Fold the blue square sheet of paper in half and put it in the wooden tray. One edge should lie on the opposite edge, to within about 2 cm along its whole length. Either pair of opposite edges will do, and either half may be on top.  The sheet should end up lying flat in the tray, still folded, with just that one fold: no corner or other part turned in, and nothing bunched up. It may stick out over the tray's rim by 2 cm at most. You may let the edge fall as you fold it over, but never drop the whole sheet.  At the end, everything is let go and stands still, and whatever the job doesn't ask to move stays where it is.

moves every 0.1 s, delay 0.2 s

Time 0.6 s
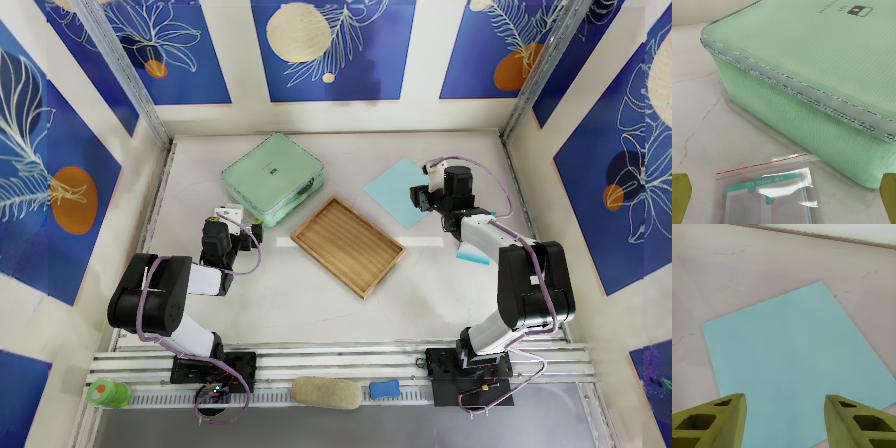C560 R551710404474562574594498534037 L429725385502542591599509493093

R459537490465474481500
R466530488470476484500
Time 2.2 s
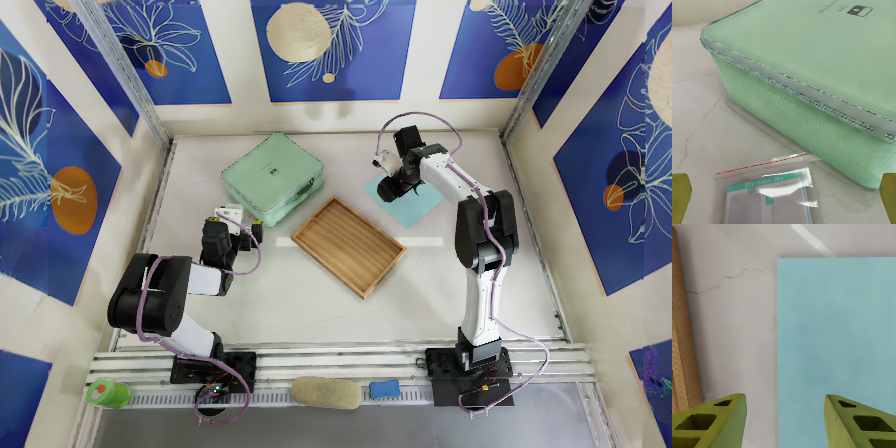C560 R534723405475592529576500565037 L429725385502542591599509493093

hold
R499512500
R498523500
R497533500
R496535502
R496528506
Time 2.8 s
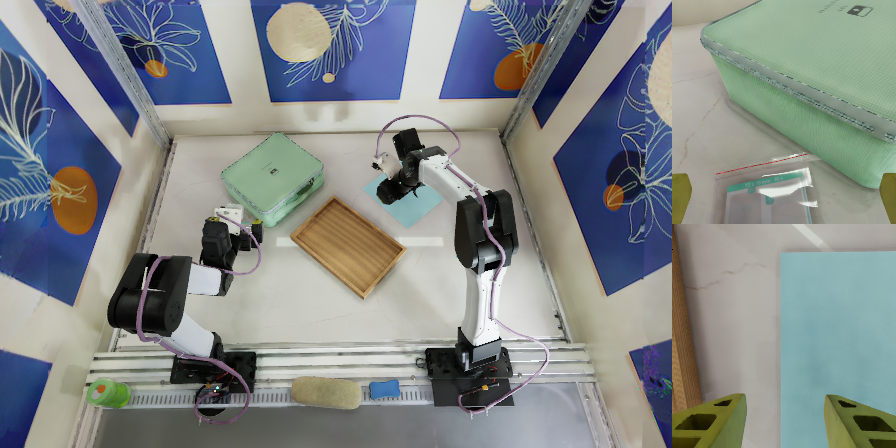C560 R534727404475593528576501565037 L429725385502542591599509493093

R496521508504500501500
R497515510504501502500
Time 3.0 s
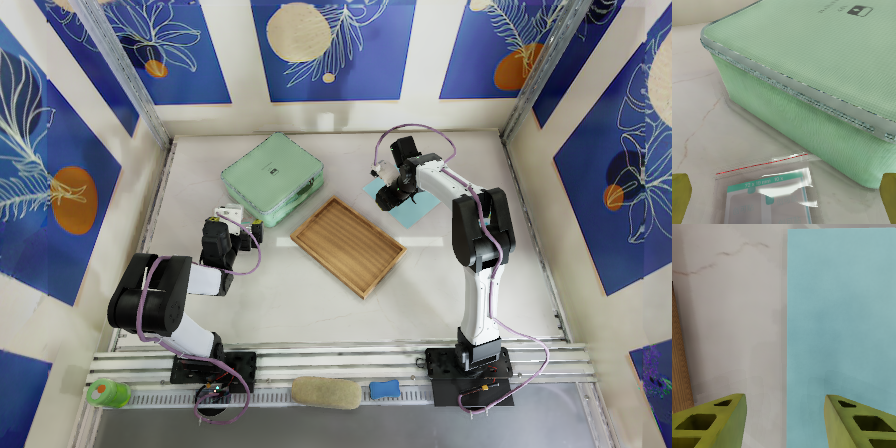C560 R534733403476594526575501566037 L429725385502542591599509493093

R498514508504501501500
R499512506503501501500
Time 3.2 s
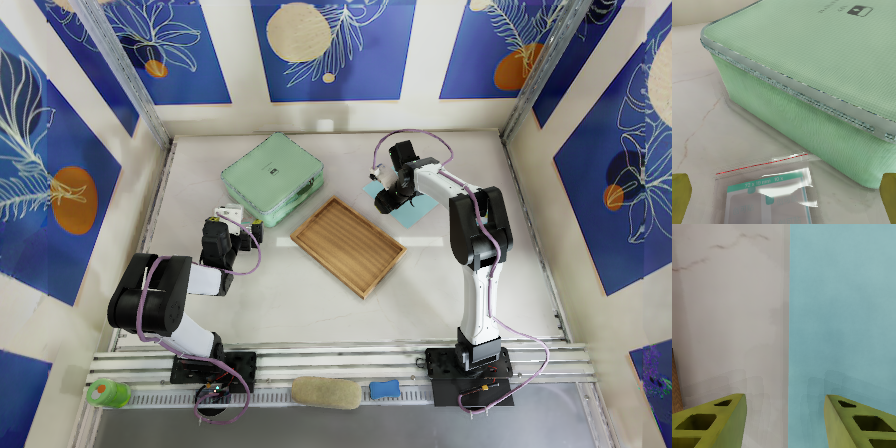C560 R533736403475593527575501566037 L429725385502542591599509493093

R499512505
R499511505
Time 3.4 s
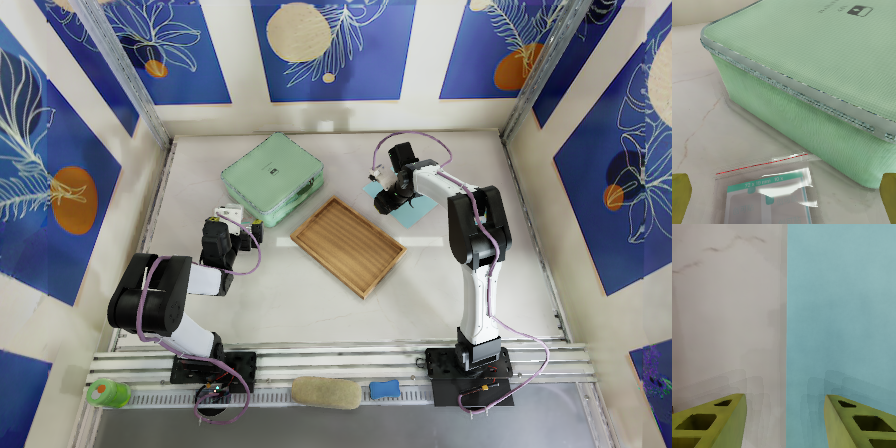C560 R533737404475593527575501566037 L429725385502542591599509493093

R499511504
R500512503
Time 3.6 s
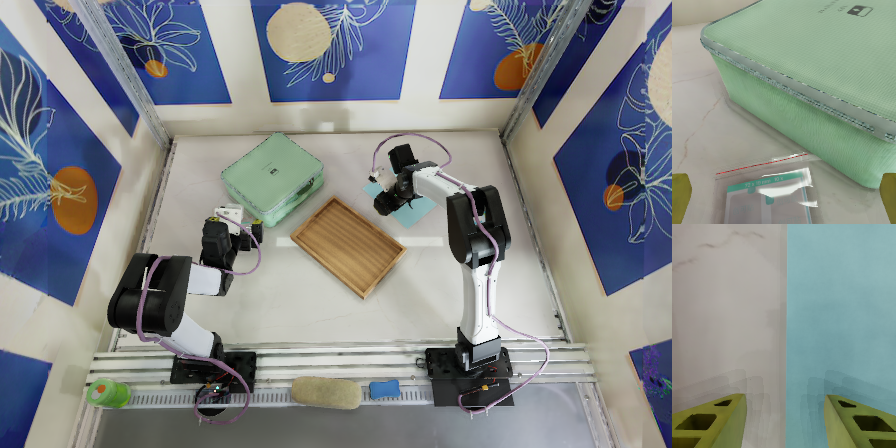C560 R533739404475593527575501566037 L429725385502542591599509493093

R500511503
R500508503
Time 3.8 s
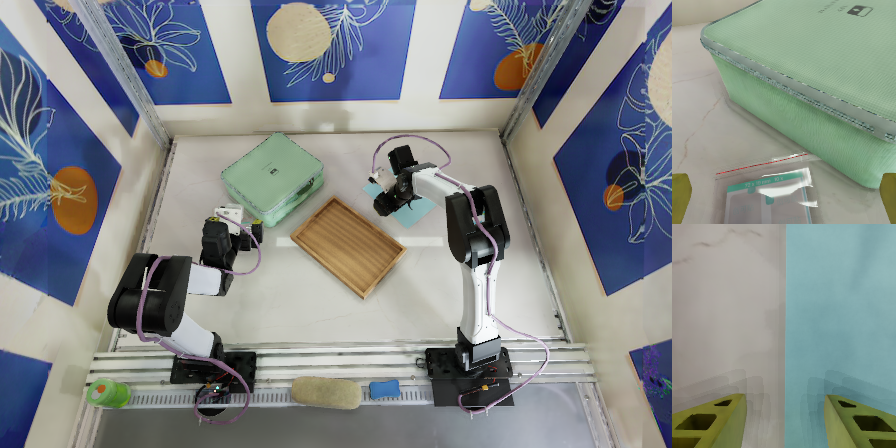C560 R533740404475593527575501566037 L429725385502542591599509493093

R500506504
R500504504
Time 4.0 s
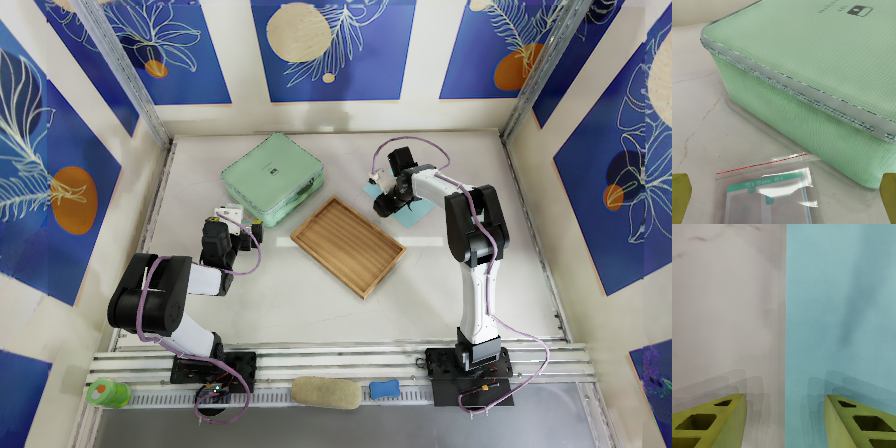C560 R533741404475593527575501566037 L429725385502542591599509493093

R500504503
R500503503
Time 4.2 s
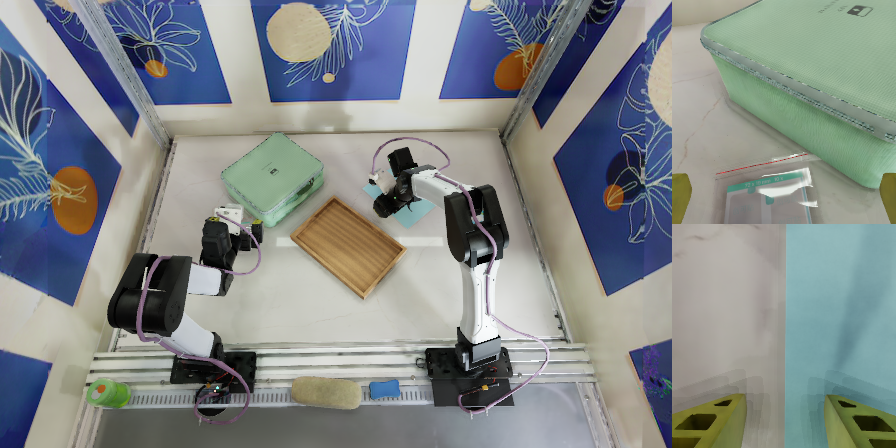C560 R533741404475593528575500566037 L429725385502542591599509493093

R500503503
R500503502
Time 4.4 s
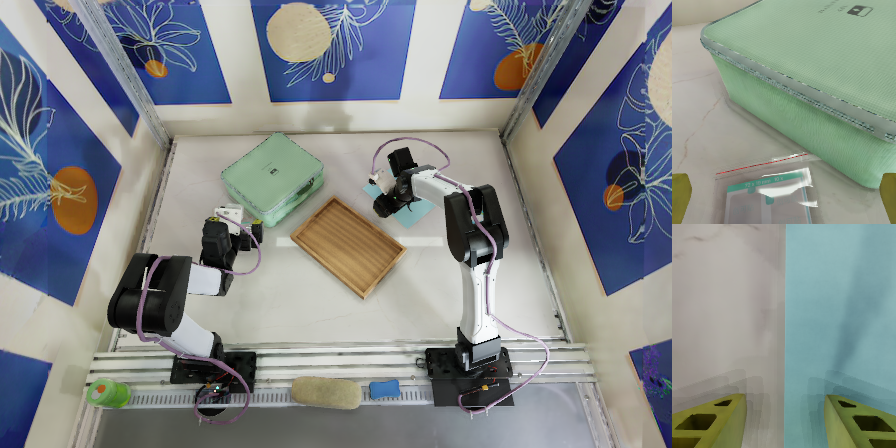C560 R533741404475593528575500566037 L429725385502542591599509493093

R501503501
R501502501
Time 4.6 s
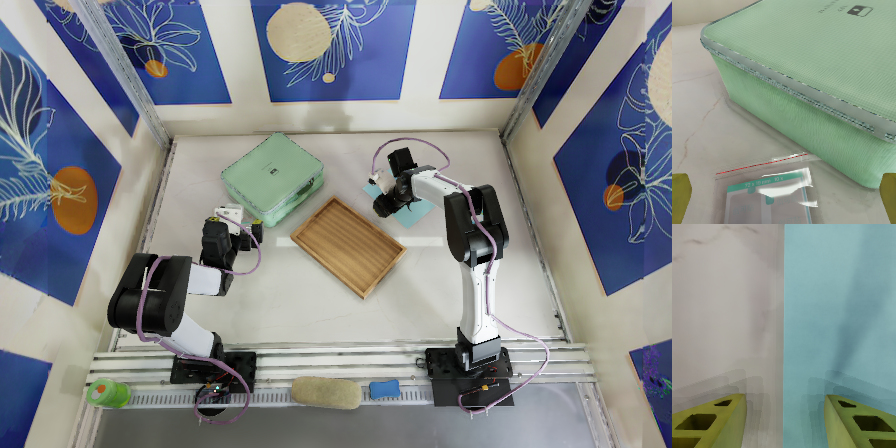C560 R533742405475592529575500566037 L429725385502542591599509493093

hold
hold
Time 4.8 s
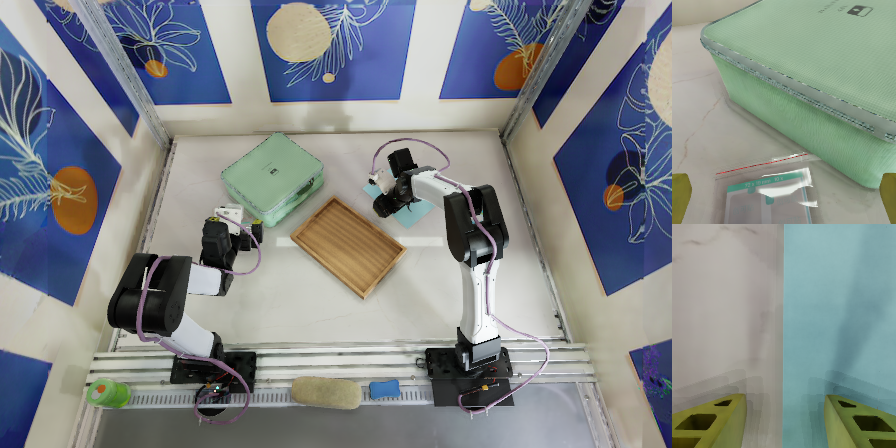C560 R533742405475592529575500566037 L429725385502542591599509493093

hold
hold
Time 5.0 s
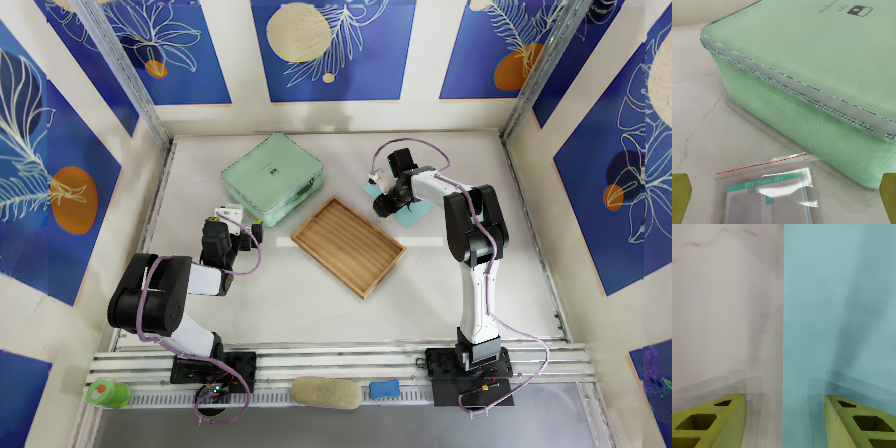C560 R533742405474592529575500566037 L429725385502542591599509493093

hold
R501501499499500500464
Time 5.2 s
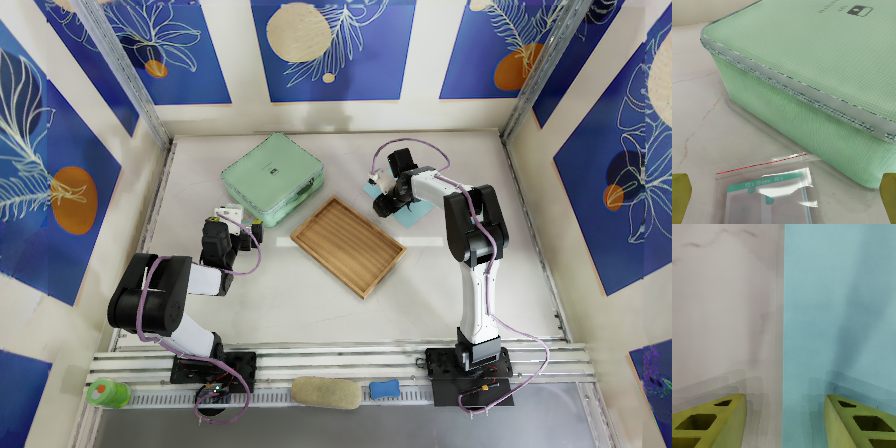C560 R533742405474592530575500566037 L429725385502542591599509493093

R501501499500500500464
R501502497498500500486
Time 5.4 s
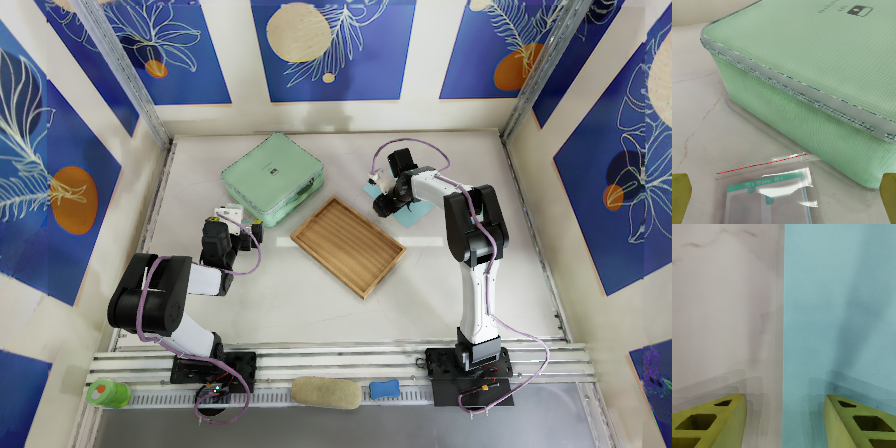C560 R533742406474592531575499566015 L429725385502542591599509493093

R502501497498500500493
R501501497498500500493
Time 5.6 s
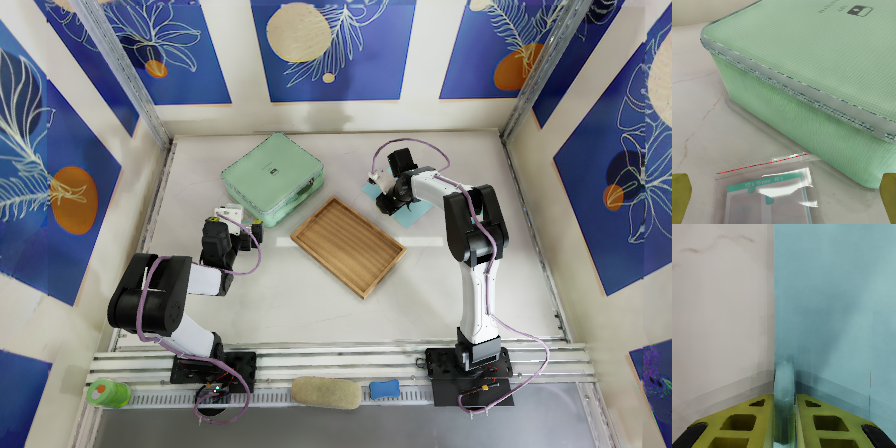C560 R533742406474592531575499566008 L429725385502542591599509493093

R501501497498500500493
R501501497
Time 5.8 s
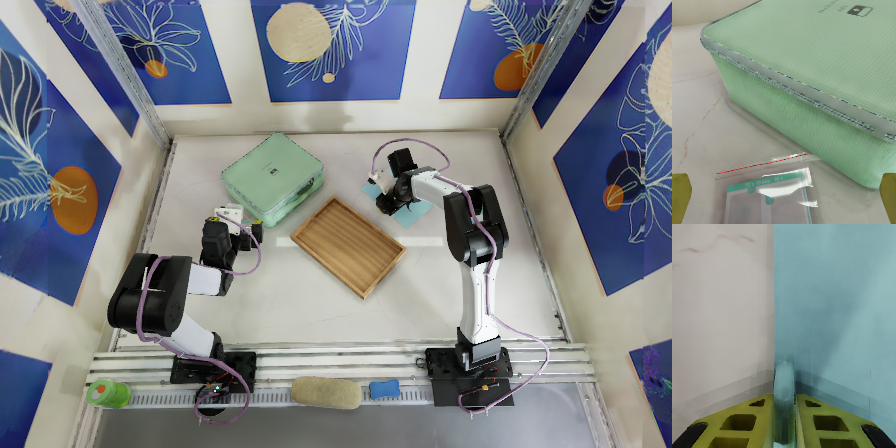C560 R533742406474592530575500566008 L429725385502542591599509493093

R501501497
R501501497
R500501497
R500501497
R500500498
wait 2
R499500498
R499500498
hold
R499488497
R497475495
R495453493500499499493
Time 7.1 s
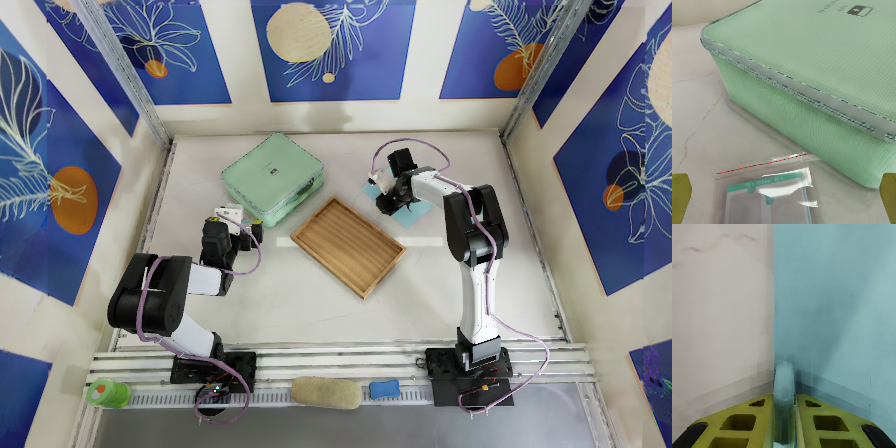C560 R532742405474592529575500566008 L429725385502542591599509493093

R492430494
R488406495506498500493
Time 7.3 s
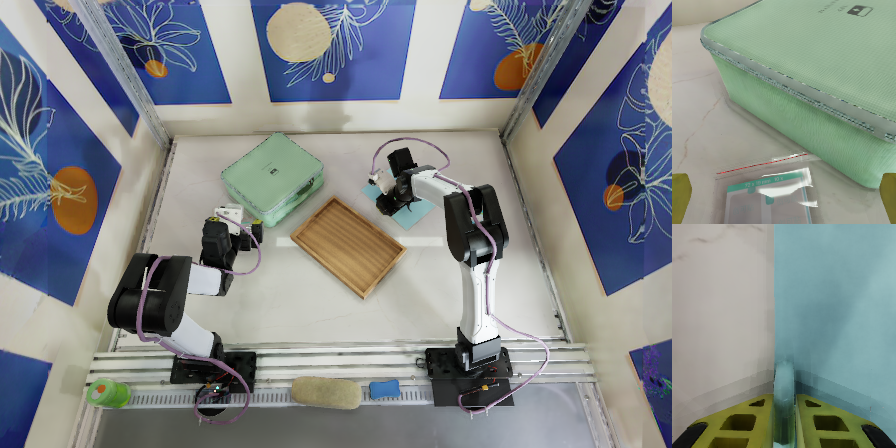C560 R533741403475594524575503566008 L429725385502542591599509493093

R486388497510498502493
R486381495511498502493
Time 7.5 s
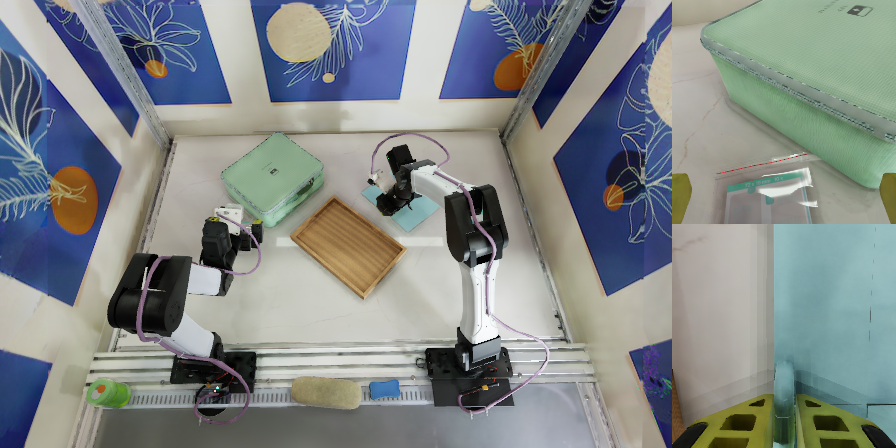C560 R532735400476595519574505567008 L429725385502542591599509493093

R488384490509499501493
R483397476507499500493
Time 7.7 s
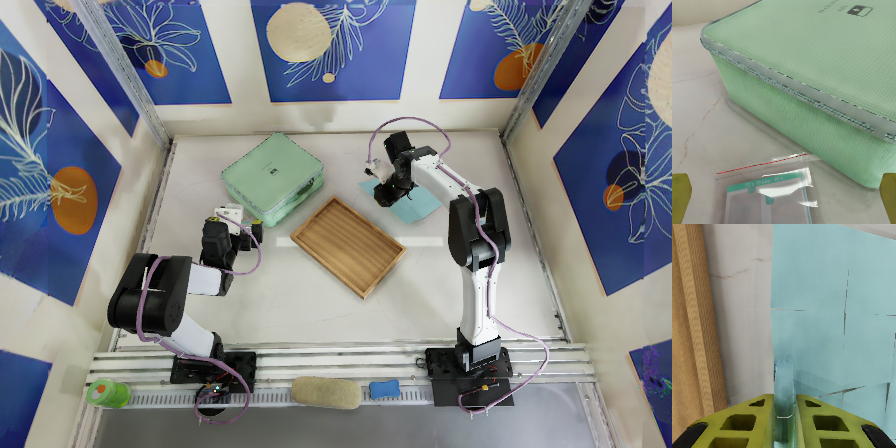C560 R529718401474594523573504568008 L429725385502542591599509493093

R479408464505499499493
R471427448503498498493
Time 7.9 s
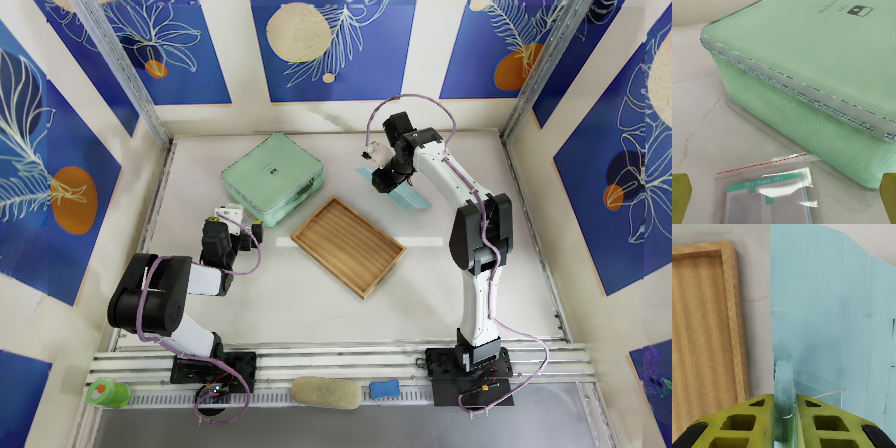C560 R525703401472593525572503569008 L429725385502542591599509493093

R466436442505498498493
R462451438506499498493
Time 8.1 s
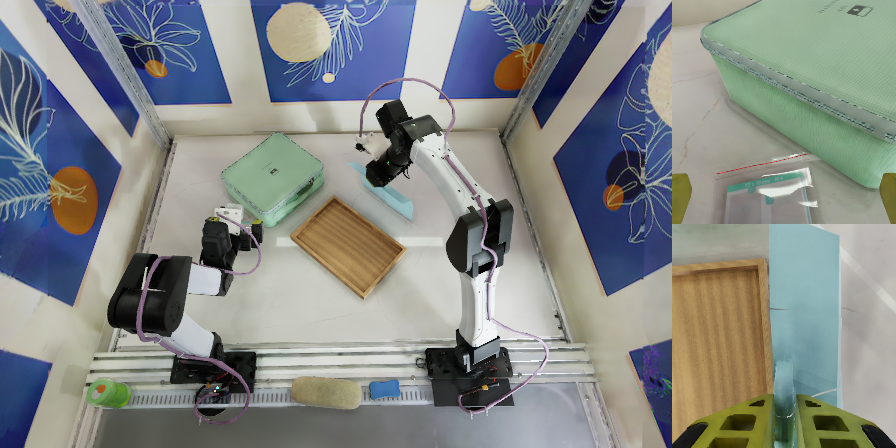C560 R518694394471593522570505571008 L429725385502542591599509493093

R461459440509500500493
R465463449511502501493
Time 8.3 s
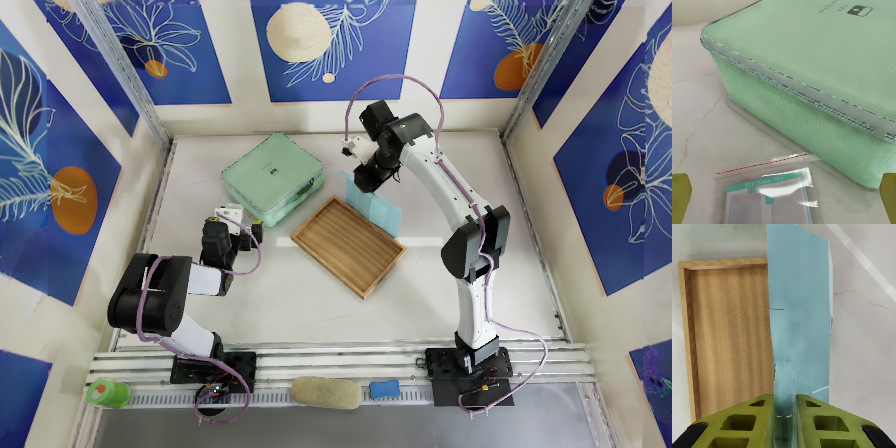C560 R510690382472595517566506574008 L429725385502542591599509493093

R470468457511504502493
R479471475511505502493
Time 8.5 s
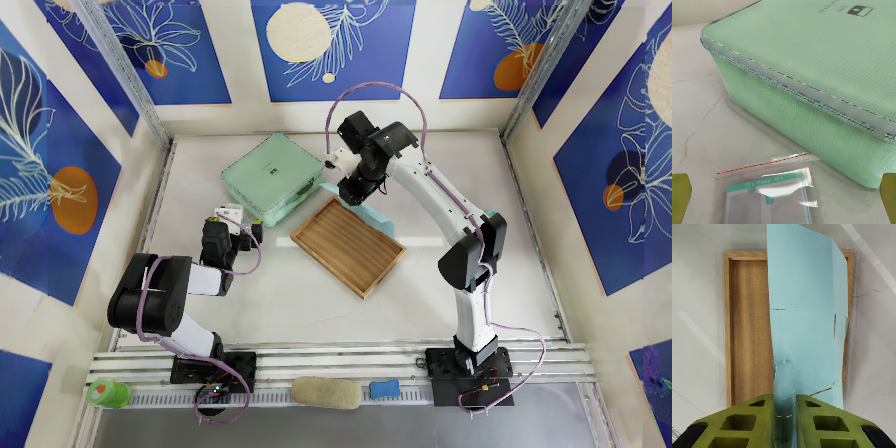C560 R501687371472595515563506577008 L429725385502542591599509493093

R487475486511506502493
R497476498511506503493
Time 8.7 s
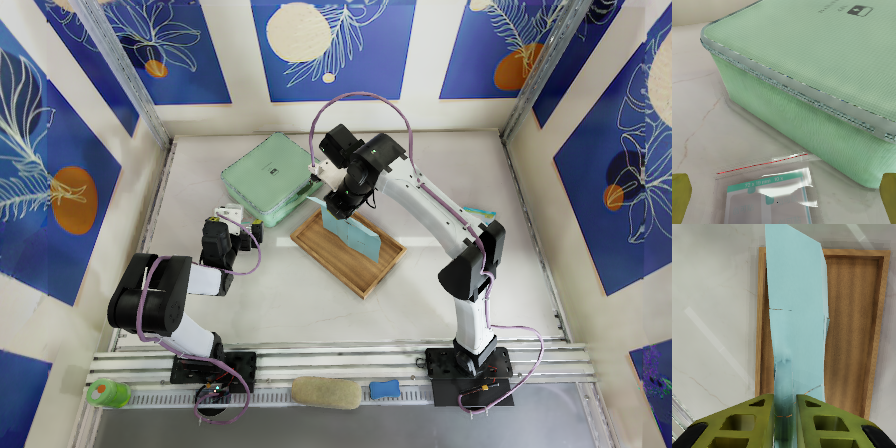C560 R495686363472595515562506578008 L429725385502542591599509493093

R502475506512506503493
R504475509512505504493
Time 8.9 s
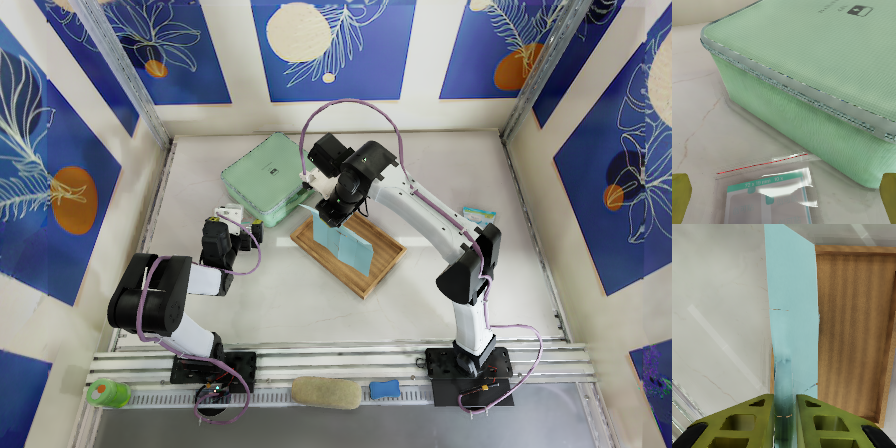C560 R494687361474595515564505577008 L429725385502542591599509493093

R504475509512504504493
R504475508512503504493
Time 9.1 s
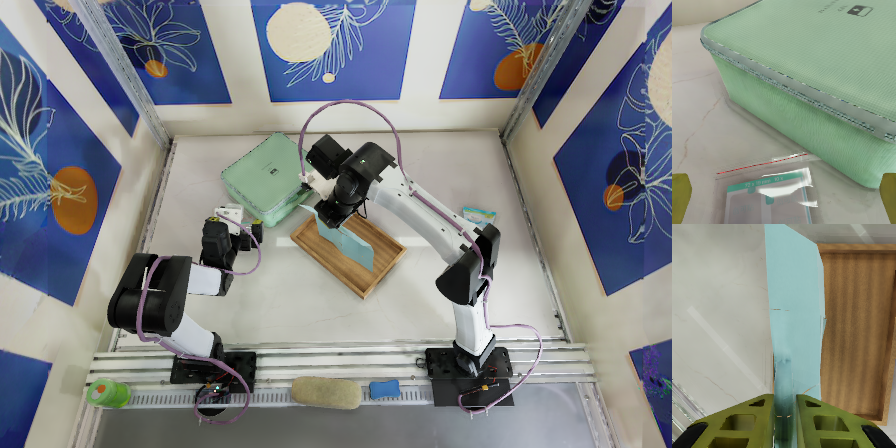C560 R494687361474595516565505576008 L429725385502542591599509493093

R504475508512502504493
R502476507511502504493
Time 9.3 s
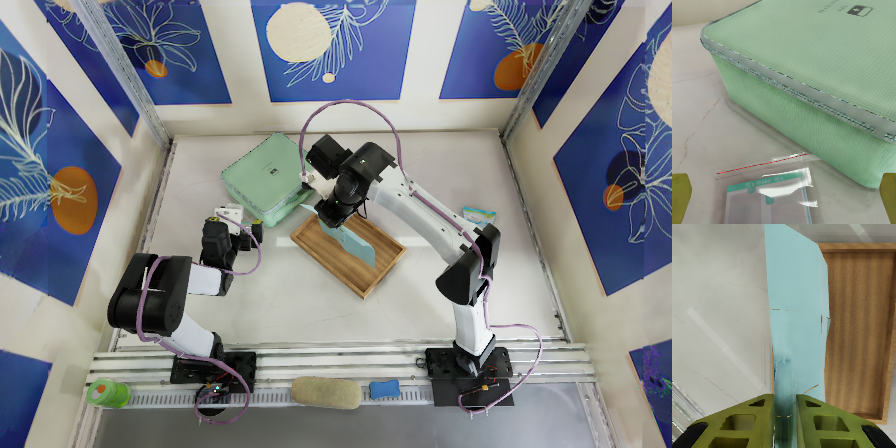C560 R494686361475595517566504575008 L429725385502542591599509493093

R499480507509501505493
R497488507506501503493
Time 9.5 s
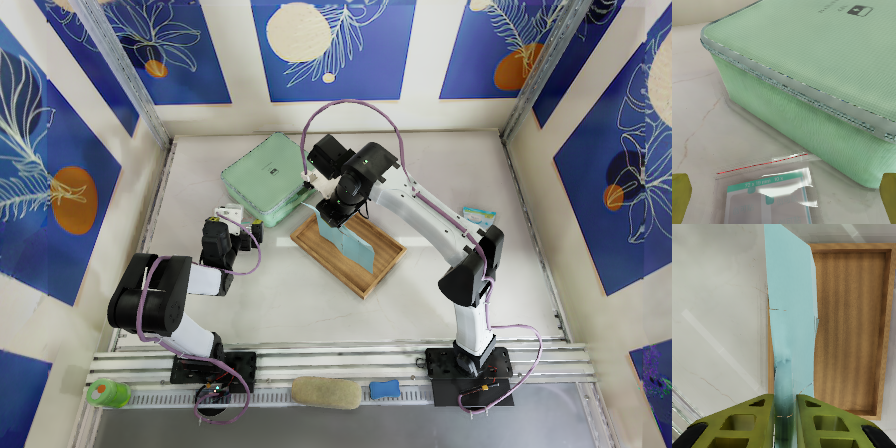C560 R496683361474594521566502575008 L429725385502542591599509493093

R496496506503500502493
R497501504
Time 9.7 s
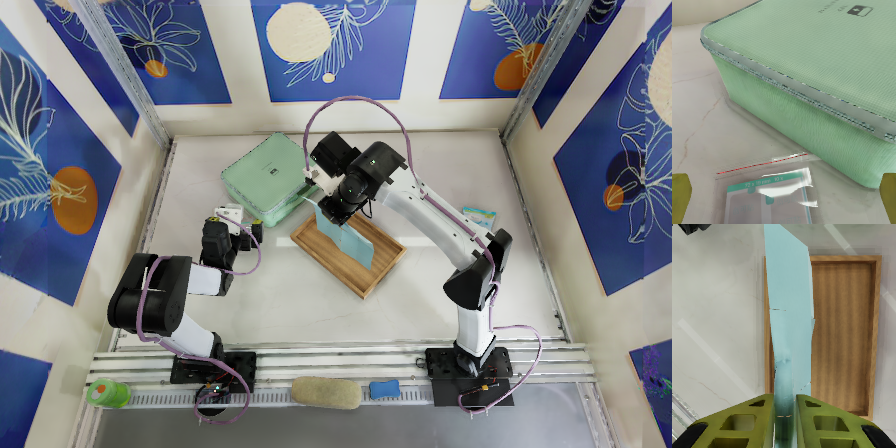C560 R496680362472593525567500575008 L429725385502542591599509493093

R497502502
R498502501
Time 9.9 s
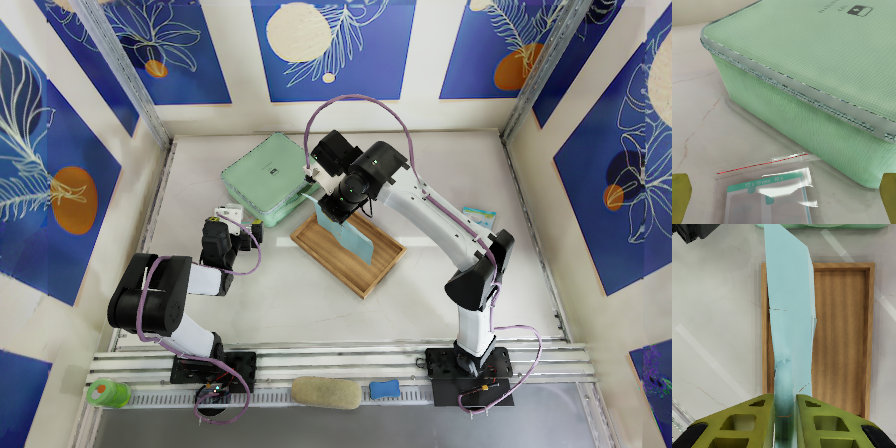C560 R496680362472592526567499574008 L429725385502542591599509493093

R499503500
R499503500
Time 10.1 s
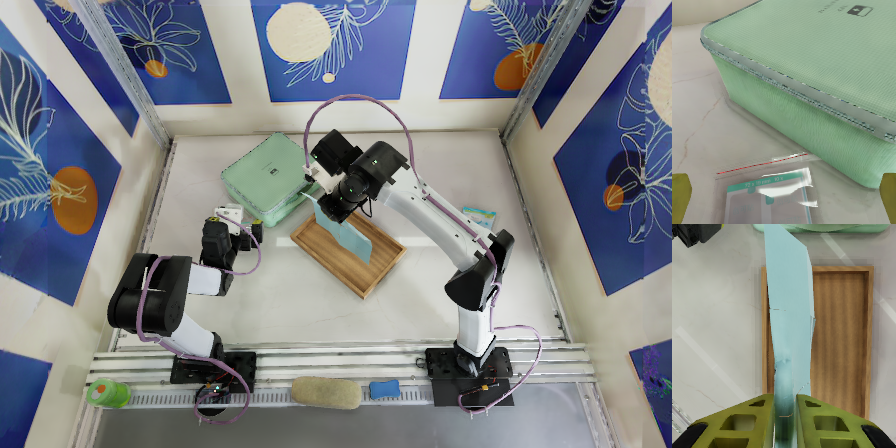C560 R495679363471592527567499574008 L429725385502542591599509493093

R499503500
R499503500
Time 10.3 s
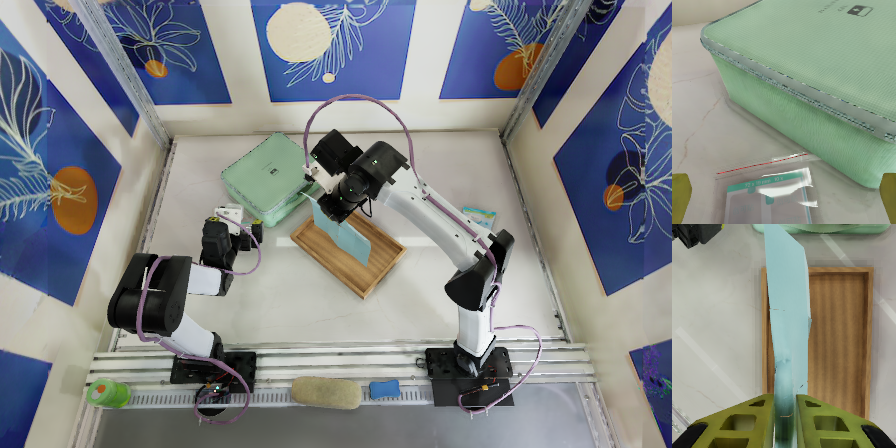C560 R495679363471592527567499574008 L429725385502542591599509493093

R499503500
R499503500
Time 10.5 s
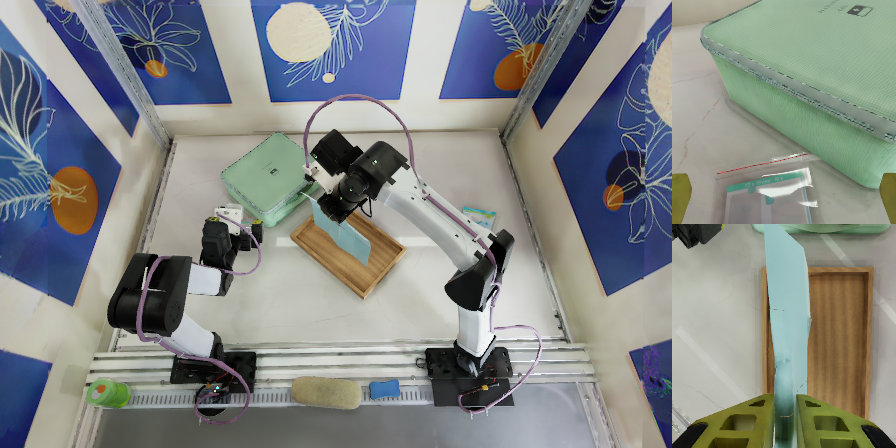C560 R495679363471592527567499574008 L429725385502542591599509493093

R499503500
R499503500
